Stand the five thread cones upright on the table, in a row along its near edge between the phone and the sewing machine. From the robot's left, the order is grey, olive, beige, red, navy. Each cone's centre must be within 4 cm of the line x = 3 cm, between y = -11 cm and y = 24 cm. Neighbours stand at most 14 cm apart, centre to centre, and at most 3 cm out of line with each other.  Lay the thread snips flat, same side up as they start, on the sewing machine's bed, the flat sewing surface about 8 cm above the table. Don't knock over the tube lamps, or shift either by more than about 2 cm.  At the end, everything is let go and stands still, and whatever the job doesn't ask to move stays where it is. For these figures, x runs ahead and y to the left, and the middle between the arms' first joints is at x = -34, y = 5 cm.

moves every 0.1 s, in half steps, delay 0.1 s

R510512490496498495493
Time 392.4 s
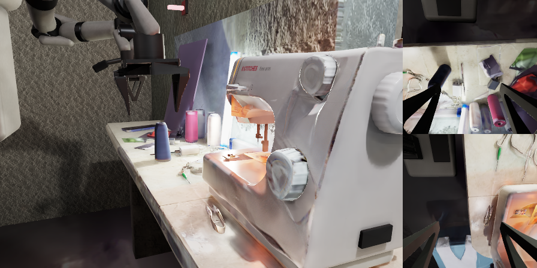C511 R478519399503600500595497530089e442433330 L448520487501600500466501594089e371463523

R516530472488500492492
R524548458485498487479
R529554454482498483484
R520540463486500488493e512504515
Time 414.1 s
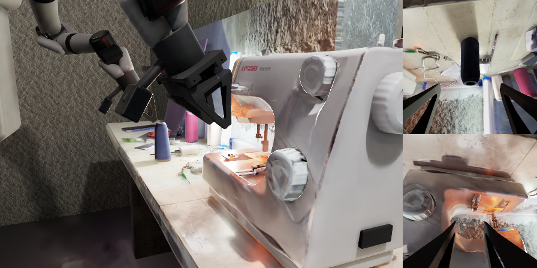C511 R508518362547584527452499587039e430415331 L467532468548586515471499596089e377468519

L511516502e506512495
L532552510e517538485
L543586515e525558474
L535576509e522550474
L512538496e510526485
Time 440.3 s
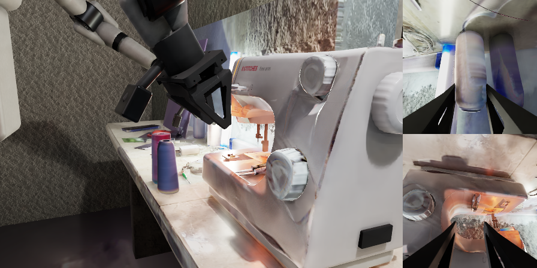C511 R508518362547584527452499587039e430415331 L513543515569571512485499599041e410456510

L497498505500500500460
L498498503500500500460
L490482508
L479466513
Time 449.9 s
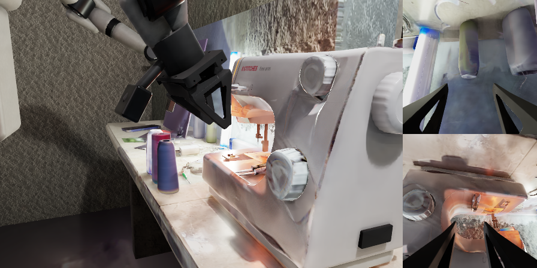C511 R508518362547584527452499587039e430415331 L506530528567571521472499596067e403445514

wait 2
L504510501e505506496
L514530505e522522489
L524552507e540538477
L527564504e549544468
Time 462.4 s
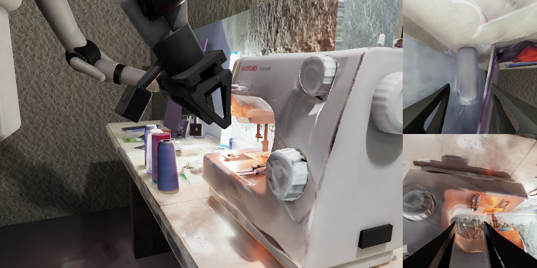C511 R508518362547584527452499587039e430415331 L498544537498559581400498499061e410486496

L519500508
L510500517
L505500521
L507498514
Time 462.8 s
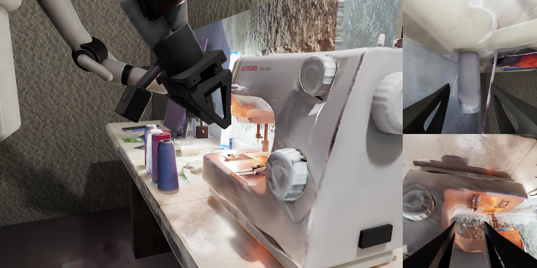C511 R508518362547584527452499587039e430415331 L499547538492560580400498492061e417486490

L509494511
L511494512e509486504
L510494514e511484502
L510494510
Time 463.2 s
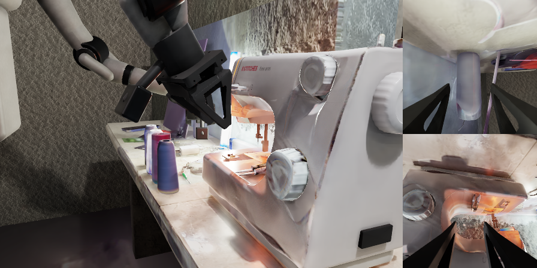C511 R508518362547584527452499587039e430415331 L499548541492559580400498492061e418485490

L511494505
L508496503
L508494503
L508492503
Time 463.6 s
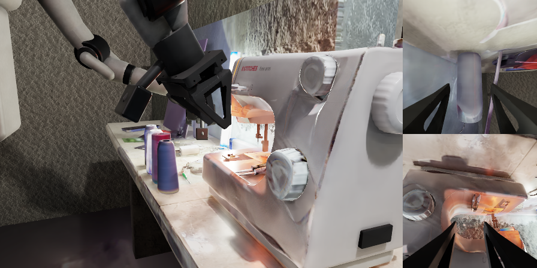C511 R508518362547584527452499587039e430415331 L499549541493559580400498492061e419484490

L508492503
L509492501
L508492503
L506492502
L503496502
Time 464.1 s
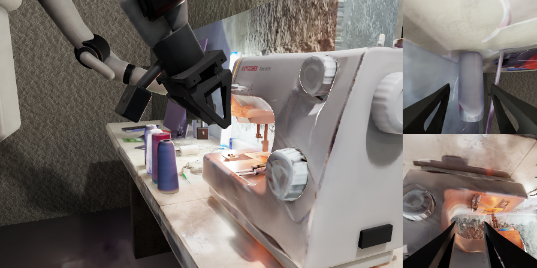C511 R508518362547584527452499587039e430415331 L500548542493559580400499493061e419484490

hold
hold
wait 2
L502500504
L502502508
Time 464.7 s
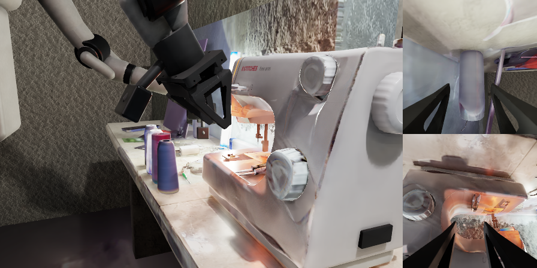C511 R508518362547584527452499587039e430415331 L500548542494559580400499493061e420484490

L503502509
L504502508
L505502506503502499500
L504502508
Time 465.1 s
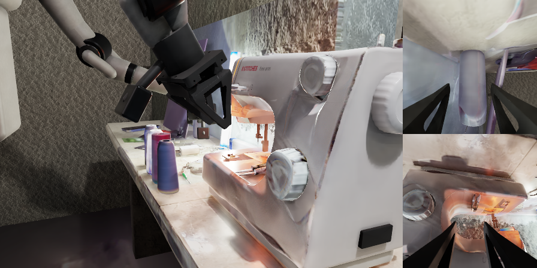C511 R508518362547584527452499587039e430415331 L501548544494559580400499493061e421483489

L502502504
L502502504
L503502507
L500504507
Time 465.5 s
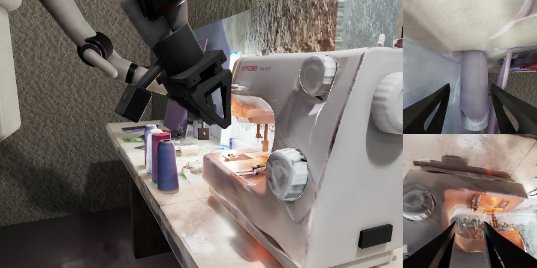C511 R508518362547584527452499587039e430415331 L501549545494559581400500493061e422482488

L501506506e517484492
L502504504e517482492
L503500502
L504504501
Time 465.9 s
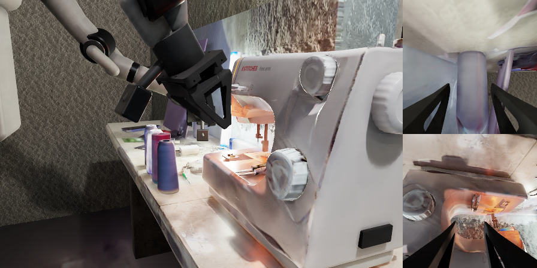C511 R508518362547584527452499587039e430415331 L500550548494558581400499493061e425480487

L502504501
hold
hold
hold
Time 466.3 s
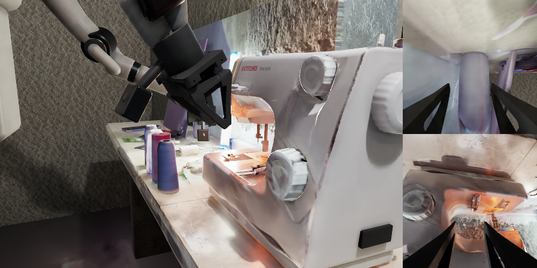C511 R508518362547584527452499587039e430415331 L501551548494559581400500493061e426479486

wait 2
L502500504500500500494
L499500512500500500494
L500500507499500502460
L499500502499500502460
L501500498500500500460
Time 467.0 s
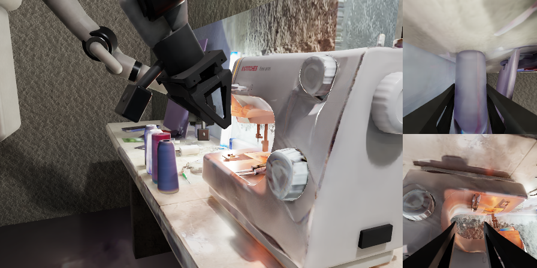C511 R508518362547584527452499587039e430415331 L501550549494558581400499493043e427478485

L499502502500500500460
L498502503500500500460
L501490484
L505476467
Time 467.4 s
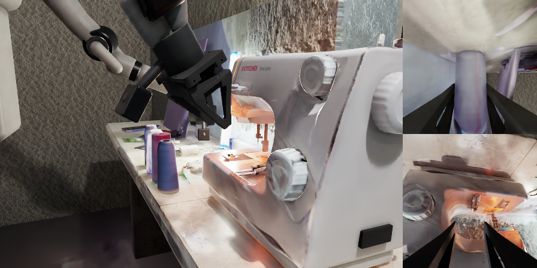C511 R508518362547584527452499587039e430415331 L501550548495559581400499494043e426478486

L501460474500510500490
L493448493503520499490
L482452505504526501490
L480458508504528501490
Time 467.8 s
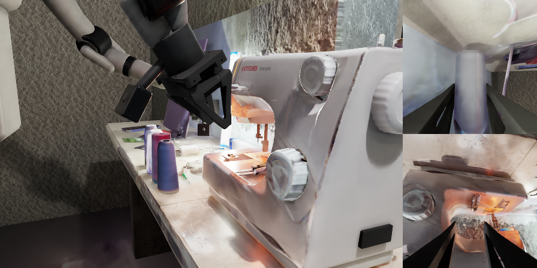C511 R508518362547584527452499587039e430415331 L505543537506560580400500508043e418477495

L486460503503530502490
L492458497503532502490e457452553
L495456497503530499490e461450546
L497454498503530499490
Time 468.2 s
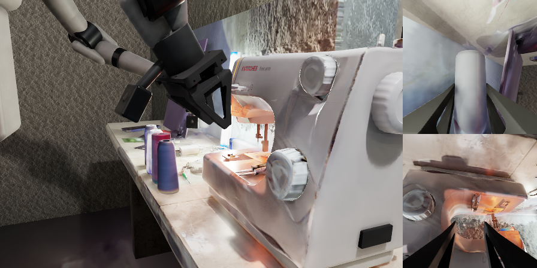C511 R508518362547584527452499587039e430415331 L503536534524559577405499530043e408471507

L496462502503524499490
L493472503502518501490
L491486506502508501490
L493492510
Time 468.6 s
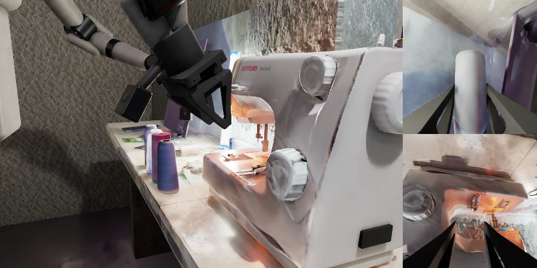C511 R508518362547584527452499587039e430415331 L504530532536559572411500545043e403465512

L496496509
L496498509
L496498509
L497498508
L499498504
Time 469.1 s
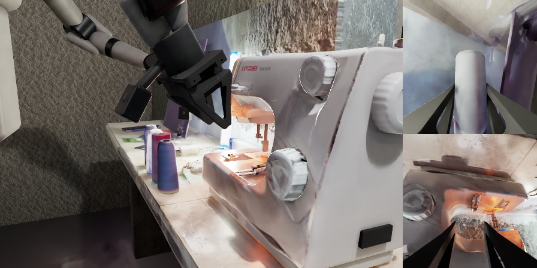C511 R508518362547584527452499587039e430415331 L503530532536559573411499545043e403464512

hold
hold
L502498497501504498490e499496502
L505498479507518497490e492490504
L506498456512538496490e484482509
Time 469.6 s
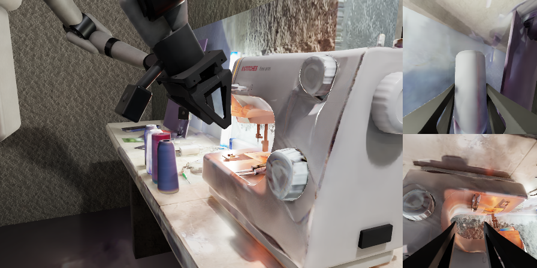C511 R508518362547584527452499587039e430415331 L503530532539558572412499548043e402463513

L500502432518556495490e477474513
L482510413518568495490e470466516
L459520393516576498490e464460517
L431528378511580502490e461458515
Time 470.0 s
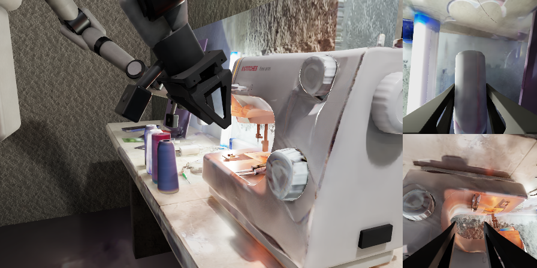C511 R508518362547584527452499587039e430415331 L501533514568550554441494580043e397458515

L402532370503580507490e457456514
L381532373496574509490e456456511
L372526386492566512490e460460509
L378516402490554510490e465464505
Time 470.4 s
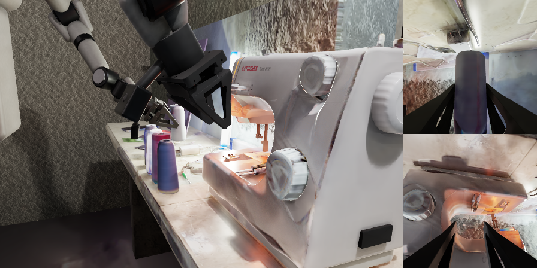C511 R508518362547584527452499587039e430415331 L479541486583555508494494600043e389450517

L401506428490540508490e472472503
L442498458493524503490e484484502
L482496488498508499490e493494500
L502494497
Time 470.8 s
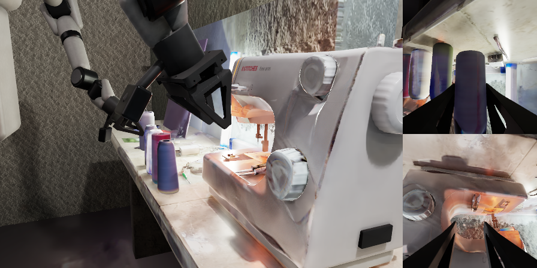C511 R508518362547584527452499587039e430415331 L461543473578560485519500598043e384445518

L504496498
L503496499
L504498501
L504498501
hold
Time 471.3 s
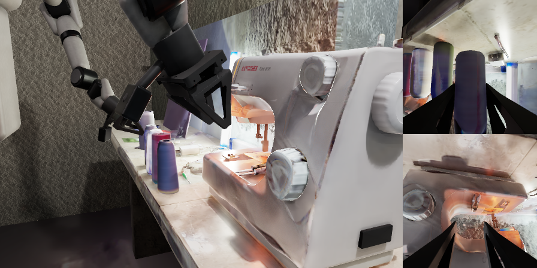C511 R508518362547584527452499587039e430415331 L461543473579559484519500598043e384444518

hold
hold
L500520500
L499538502502502501490
L497542498
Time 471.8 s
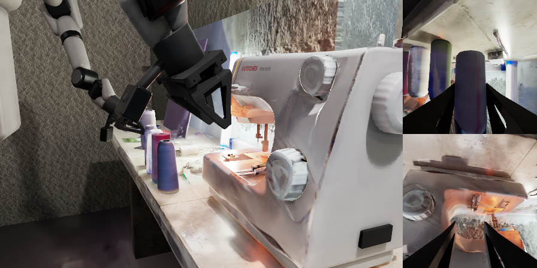C511 R508518362547584527452499587039e430415331 L462543474580558485519499598043e384445518

L496532488e530516491
L503518488e531506490
L504512491
L512500496
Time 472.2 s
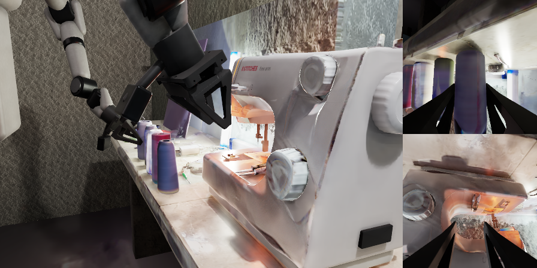C511 R508518362547584527452499587039e430415331 L460550473578560484521500598043e388449517

L507502497
L506502499500498500520e519498494
L505502496499498502520e519496494
L506502495500500500518
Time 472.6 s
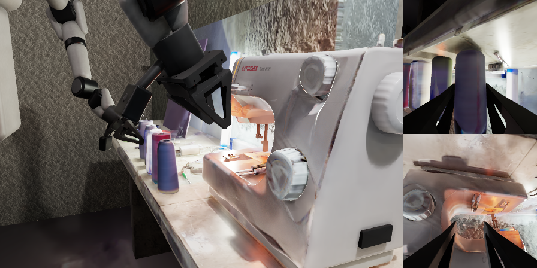C511 R508518362547584527452499587039e430415331 L460550473579559484520500598051e389448517

L505502496500500500505
L499504497
hold
hold
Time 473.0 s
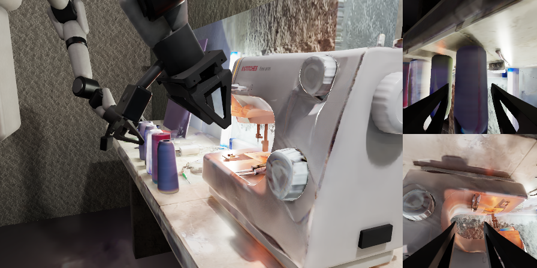C511 R508518362547584527452499587039e430415331 L462549473579559484520500598061e390448516

L488482504
L478460504
L470430511500498500505
L464418521503498499505
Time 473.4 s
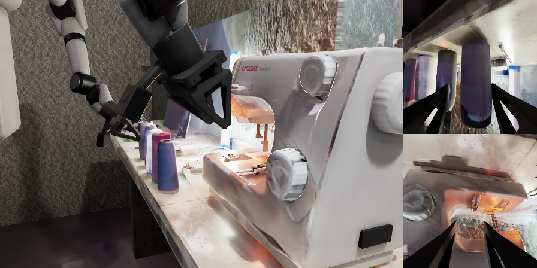C511 R508518362547584527452499587039e430415331 L459545471579559483521501598062e388444517

L467424524503498499519
L473434518501500498517
L478448511501500498519
L482458509501500498510
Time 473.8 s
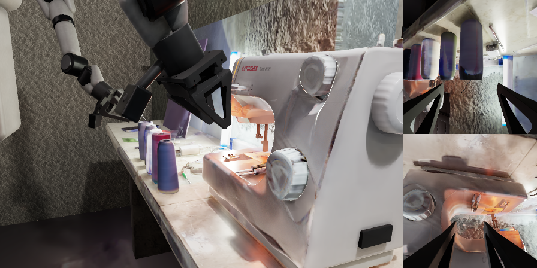C511 R508518362547584527452499587039e430415331 L453531474579560484519500598082e379431517

L488476507500500500506
L494490505
L494498501
L496498499
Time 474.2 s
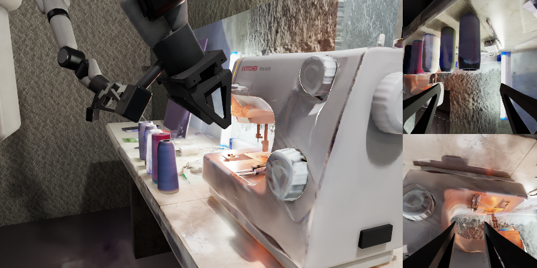C511 R508518362547584527452499587039e430415331 L452528475579559485519500598089e375428516

L494498501
L496498499
L497498501
hold
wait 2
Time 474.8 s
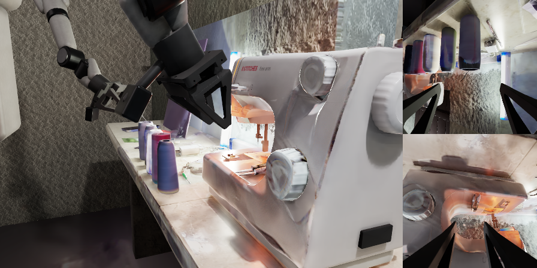C511 R508518362547584527452499587039e430415331 L451527475579560485519500598089e375427516

hold
hold
hold
hold
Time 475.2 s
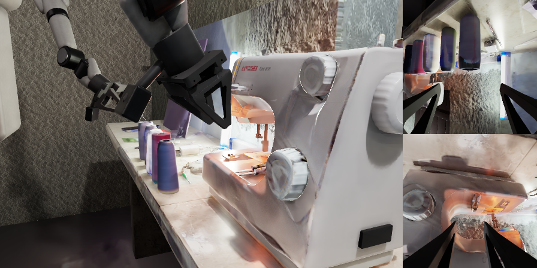C511 R508518362547584527452499587039e430415331 L451527475579560485519500598089e375427516

hold
hold
hold
hold
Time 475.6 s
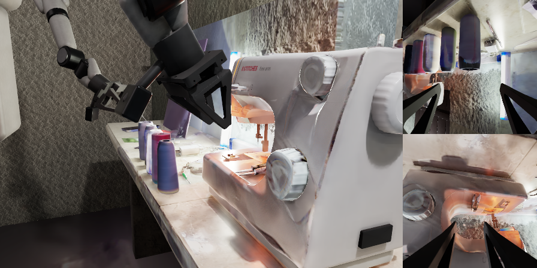C511 R508518362547584527452499587039e430415331 L451527475579560485519500598089e375427516

hold
hold
hold
hold
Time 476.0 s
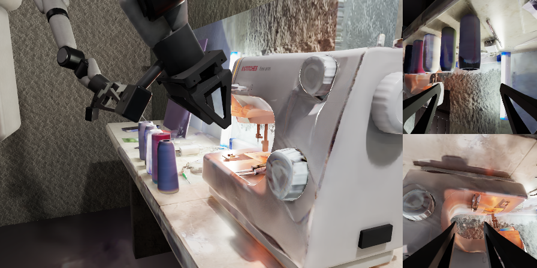C511 R508518362547584527452499587039e430415331 L451527475579560485519500598089e375427516

done
